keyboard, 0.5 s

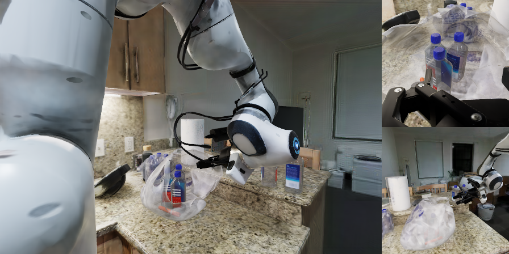R 59 186 704, -55 32 77, 80 -4 59, 89. Camera 435, 0 7 100, 100 1 0

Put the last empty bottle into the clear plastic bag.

> a1 x1
